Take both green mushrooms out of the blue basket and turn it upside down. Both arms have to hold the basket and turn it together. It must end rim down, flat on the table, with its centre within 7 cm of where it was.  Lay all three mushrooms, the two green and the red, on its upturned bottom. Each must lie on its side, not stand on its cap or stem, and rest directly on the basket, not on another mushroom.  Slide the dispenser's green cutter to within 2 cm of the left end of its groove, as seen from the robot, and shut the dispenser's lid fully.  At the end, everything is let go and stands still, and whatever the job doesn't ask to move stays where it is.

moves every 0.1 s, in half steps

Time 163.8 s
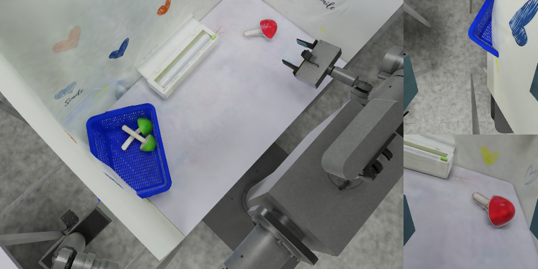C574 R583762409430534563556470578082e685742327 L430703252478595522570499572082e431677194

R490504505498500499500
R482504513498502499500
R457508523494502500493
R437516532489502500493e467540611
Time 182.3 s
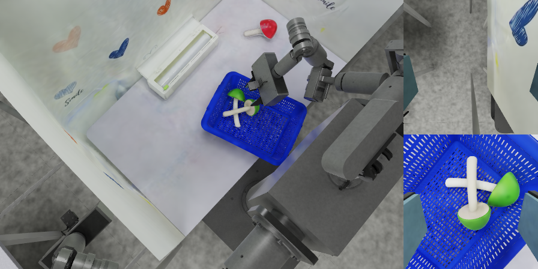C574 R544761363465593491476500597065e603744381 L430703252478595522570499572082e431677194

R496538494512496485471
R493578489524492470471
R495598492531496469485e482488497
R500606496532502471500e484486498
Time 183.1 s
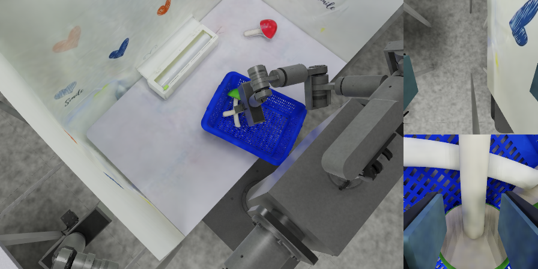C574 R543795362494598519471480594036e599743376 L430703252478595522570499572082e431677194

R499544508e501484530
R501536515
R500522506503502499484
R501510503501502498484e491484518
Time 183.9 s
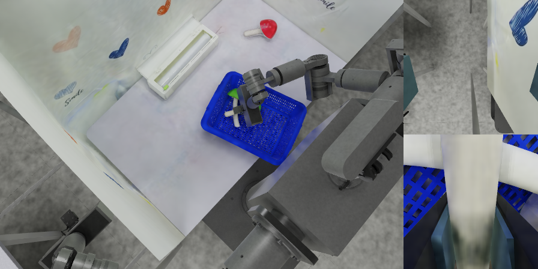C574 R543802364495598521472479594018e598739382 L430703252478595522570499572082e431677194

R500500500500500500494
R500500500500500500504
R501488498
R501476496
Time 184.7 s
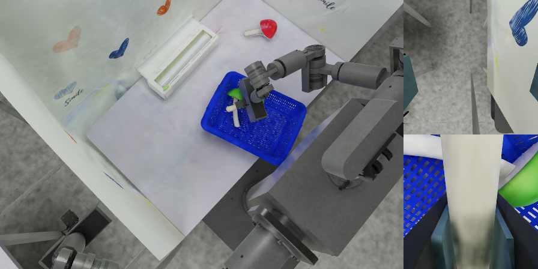C574 R543785366493597524468475591018e593731388 L430703252478595522570499572082e431677194

R487418574513486500500
R487428587515484499500
R494456602515486493500
R499480611512488490500e522480538
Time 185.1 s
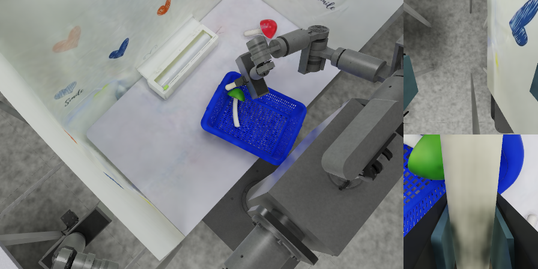C574 R541772386493594533456468584018e593721398 L430703252478595522570499572082e431677194

R505500619511490487500e529492532
R509518619510490485490
R514532612506492485504
R516542600502494488500
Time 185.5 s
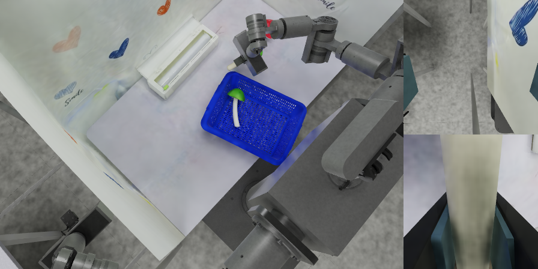C574 R542777411500593537446469578018e600719404 L430703252478595522570499572082e431677194

R524560579496498492490e535522509
R528574562489498494490e538532501
R532584546487500495504
R532584540486502497500
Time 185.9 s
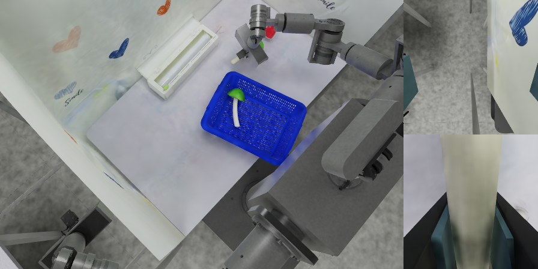C574 R548793424503595531444476579018e607724405 L430703252478595522570499572082e431677194

R523568524491502497500
R514550514494502498500
R505534504498500499514
R502520501
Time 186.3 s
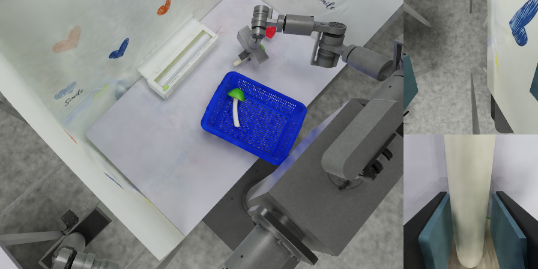C574 R551802427505596527444480581028e609726405 L430703252478595522570499572082e431677194

R501508498500500500505
hold
R500500500500500500508
R498500499500500500508
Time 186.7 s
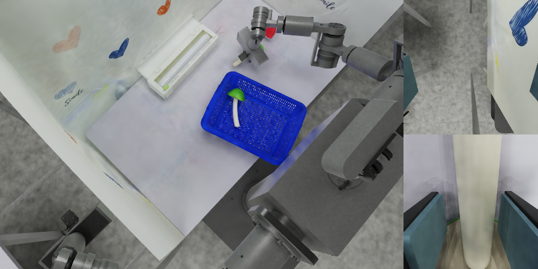C574 R551803426505596527444480581037e609727404 L430703252478595522570499572082e431677194

hold
hold
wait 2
R501490498
R500480496
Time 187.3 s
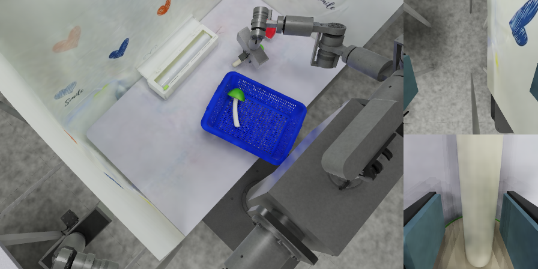C574 R551802426505596527444480580038e609727405 L430703252478595522570499572082e431677194

R497462484499496502500
R495446474501494503500
R492434452504486508500
R490426428503476514500
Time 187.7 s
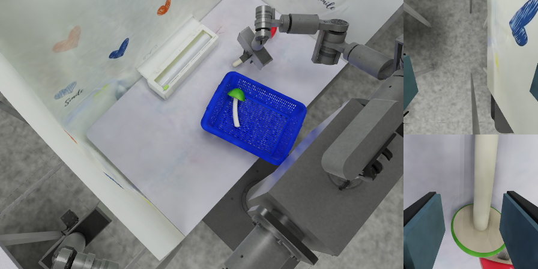C574 R549791419500596529440477576038e610725406 L430703252478595522570499572082e431677194

R489430415503470514500
R487434408506466513500
R481448401505462508507e477512481
R479460396505462504507e460514470
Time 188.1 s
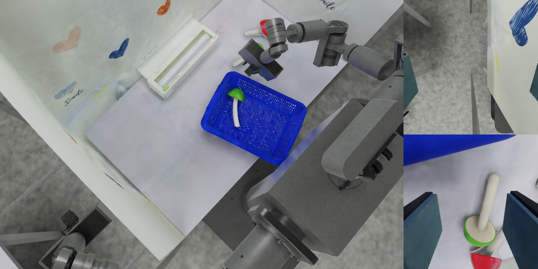C574 R547776397484594530423469556044e609726405 L430703252478595522570499572082e431677194

R475474384504460500511
R474486381506456496508
R479498385505454498509
R482506387504454501506
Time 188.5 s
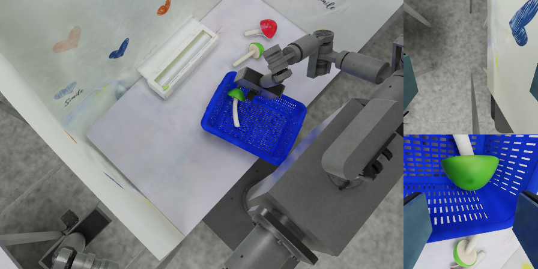C574 R542774373476593527409469527058e599728397 L430703252478595522570499572082e431677194

R497520401501456509500
R506532408499456515500
R510528438500470511500
R510520463499482508500
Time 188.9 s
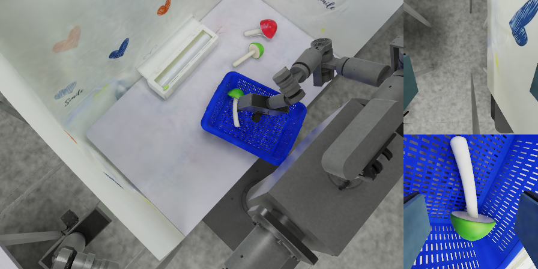C574 R542779356463591519408462502059e600732393 L430703252478595522570499572082e431677194

R504510484499492504500
R503504497e496492505
Re493490506
hold
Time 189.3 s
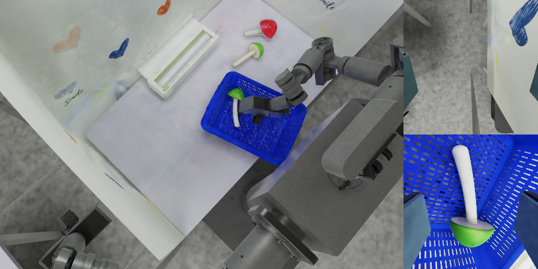C574 R542780354460590517409460499059e601732394 L430703252478595522570499572082e431677194

hold
hold
R495508507
R493518514
R484538532501498498490
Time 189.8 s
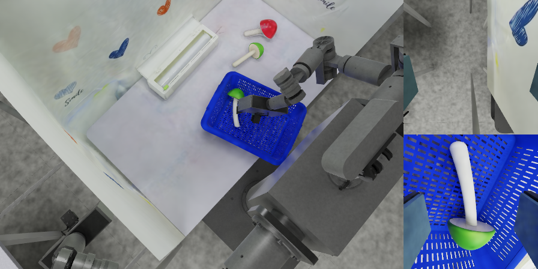C574 R541783356460590516409459498057e602732395 L430703252478595522570499572082e431677194

R476554547501496498490e527490531
R479558545500498500490e523490525
R477558538502498501493
R481552527
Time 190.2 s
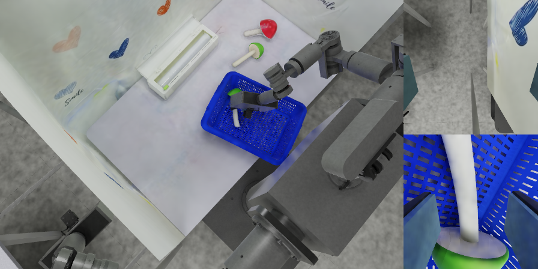C574 R535795365459590516409459496045e607731399 L430703252478595522570499572082e431677194

R484546515
R486536508501500498493
R489528507501500498493e489492500
R493514502500500500482e489488507
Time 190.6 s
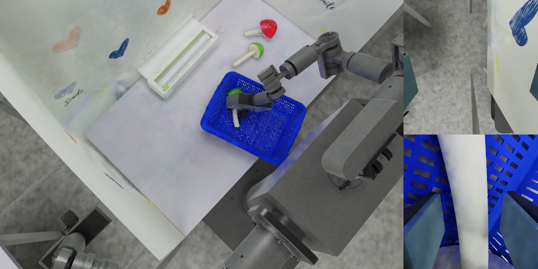C574 R533803367460590516408460496034e606732398 L430703252478595522570499572082e431677194

R497504503500500500484
R499504502500500500481
R499502502500500500486
R500500500500500500493
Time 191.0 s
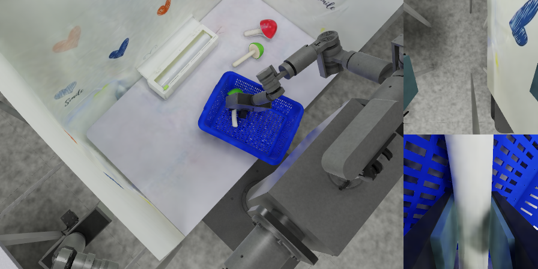C574 R532803367460590516408460496018e606731398 L430703252478595522570499572082e431677194

R500500500500500500493e494492504
R500500500500500500493e494492504
hold
hold
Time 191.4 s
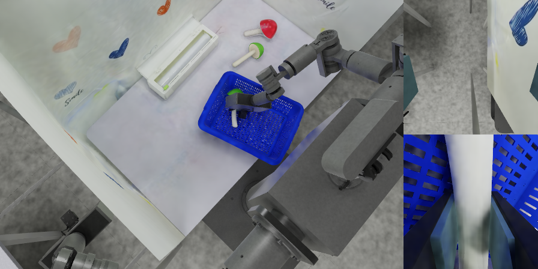C574 R532803367460590516409460496018e605730399 L430703252478595522570499572082e431678194

hold
R505490498 L502504505501502496500
R510480497 L505506508503504493500
R514456497502498501490 L510510519507510488495
R518436496502496501490 L513516528513514481495
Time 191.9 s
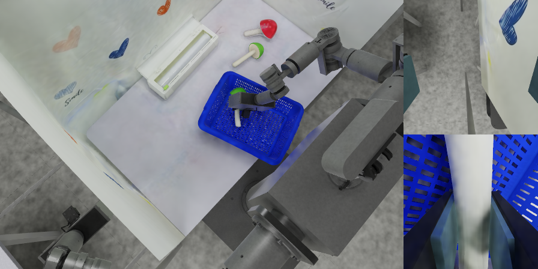C574 R535797366460590516408460494018e605728401 L431705256487595527573491567079e431680193

R497422514511480504504 L515518535521518474493
R479412533521468508500 L516518544525522469494
R471418555520474510490 L505516549533520468489
R464428574517482511490e529476532 L496512552543518465491
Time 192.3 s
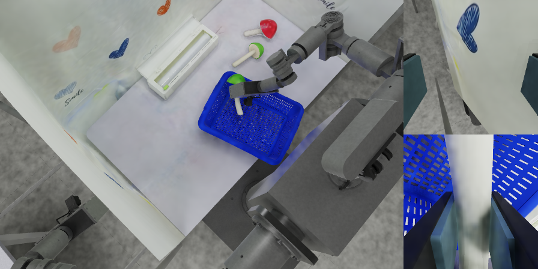C574 R531779374452585519414458472018e606718408 L433708267515586549577459548068e433690188

R470454598502508511504e555506525 L473508543550510469487
R478478611486530514500 L454508536552504475490
R483486620482538515490 L432516517551496483486
R484490622480542514490 L411516503551486489489
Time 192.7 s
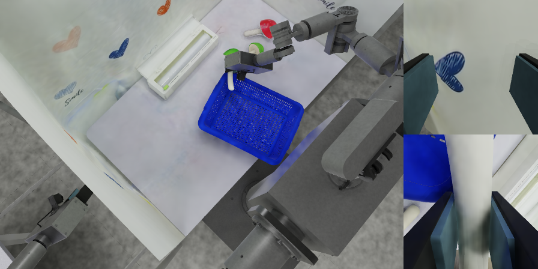C574 R526774395447582522415449489018e616718413 L424709273528560575571434526052e437702180

R486500617481542510504e529522496 L403534479544480495493
R489508609485540507500e515528488 L398544460540474502500
R492528591487538501490 L406558442529472509500
R497544576489534496490 L418564429523472513500
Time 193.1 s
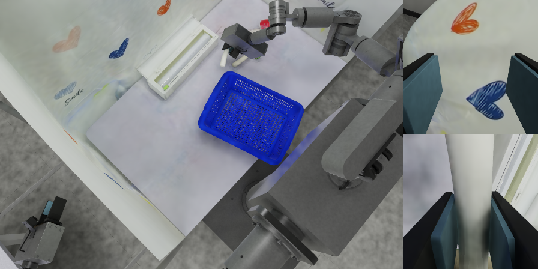C574 R524778421453583529420446525018e619722412 L400718264509531595570431517046e448714169

R503564561493530489504 L435572416517474517500
R506582551496528483500 L453578408510476519500
R507584539498524482490e452518467 L488576401504484523500
R508582531498520482490e449518464 L516574399500490528500
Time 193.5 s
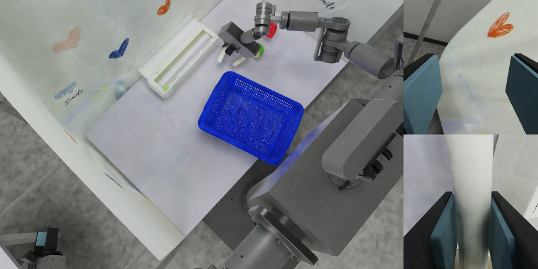C574 R526795433469589535421456543018e611724407 L393733244489524597579443522046e461720158

R503564514497512490504 L549564407496498528500
R500544506500506496500 L576554415493506530500
R499528502499502497514 L592546425490510528500
R498518499 L601540431486512525500
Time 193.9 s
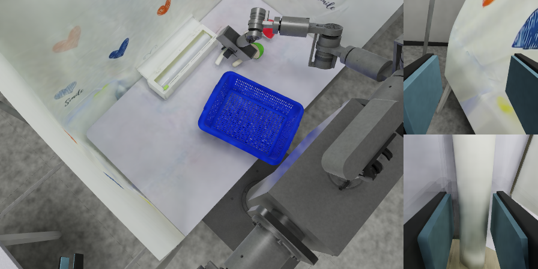C574 R526803434474590535422459547028e606726403 L410743227489526596591464520046e479724148

R500508500500500500505 L596538442486514520500
R501500498 L587532449485512518500e572506478
R498498499500500500508 L570528462487510512500
R498498499500500500508 L553522473490508509500
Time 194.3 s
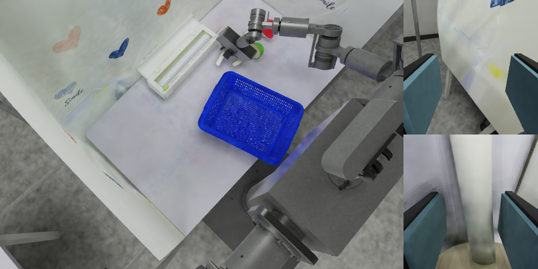C574 R526804434474590535422459547036e606727403 L425749218494533594596477515046e492725143

L537514482493506506500
L521508489495502502500
L510504495
L505502498
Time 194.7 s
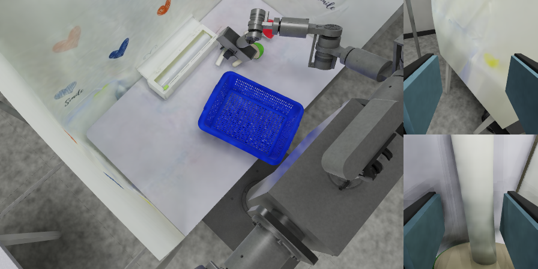C574 R526804434474590535421460547039e606727403 L431751215495537593597481513046e497724141

hold
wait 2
R503492497 L508504496499502502500
R503482493503498499500 L514506492497504503500
R507464486 L532514484492504504500
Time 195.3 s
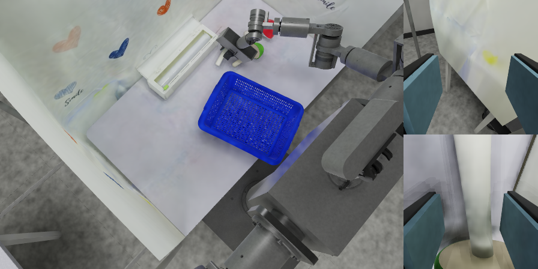C574 R526802432474590535421460546039e606726403 L433752214496538592598482512046e498723141

R514448480500496500500 L550520476489506507500
R523432483491516507500 L568530466485510507500
R529420485482538513500 L584538459478512507500
R522432491472554517500 L598546453474512505500
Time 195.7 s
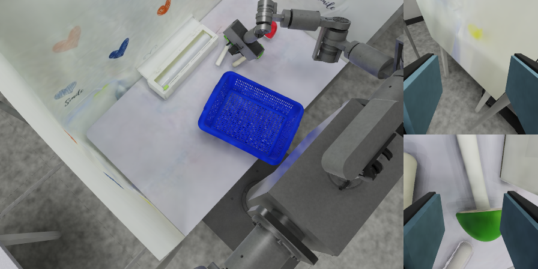C574 R532787428475592531434461564039e612724408 L449759206500551586599490506046e511720138

R518448498464566521500 L608554451471512502500e587490501
R516464497461568518500 L609556453471512498500e585492508
R515472493458568516500 L610558458471510498500
R513482488456566514500 L610560468474510495500
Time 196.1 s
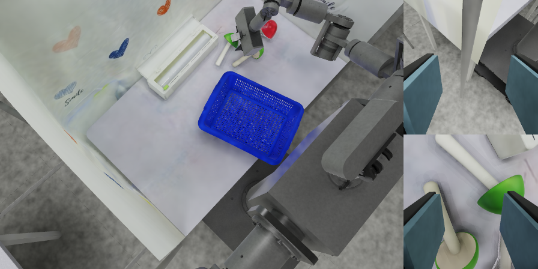C574 R536779426475596515482480596039e614724409 L473772196508569572599490499046e529717139

R514488486455566511500e503516493 L612562475476508491500
R513494481453564506505e500518489 L612564493480506490500
R510496474451564505505 L614566508483508487500
R509500469450564503500 L608564532488506487500
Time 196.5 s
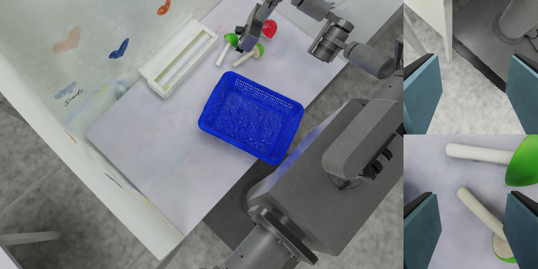C574 R539778422472596493533516593044e615727408 L497786195517578560598482495046e545715145

R511502470449562500500 L600560552493504489500
R511502466446560495500 L588554573499502491500
R510504461445558492500 L578546589505502491500
R511504459445558488500 L566538604510500491500
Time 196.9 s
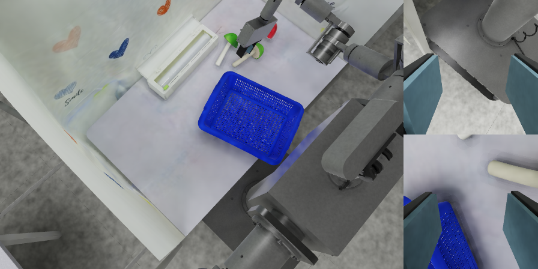C574 R541778414467589469571545554044e617730406 L515798211524577559597475493046e556720157

R512504457444556483500 L555532615512498492500
R511504459445554482500 L546520622516496491500
R513504458442552478500 L539512625518494492500e507526539
R515502459444550473500 L534504628519494490500e495524526
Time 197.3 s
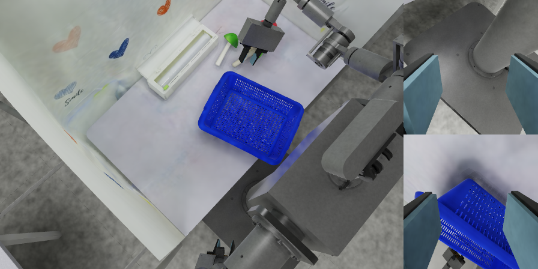C574 R544779405462576447590544498044e618734404 L525802238526568569595470494046e560728169

R517502461445548469500 L535498628518494485500
R518502464444546466500 L525490627520492482500
R520504465443544464500 L522480630523490479500e478538530
R521504467444542460500 L519476627521490474500e469538520
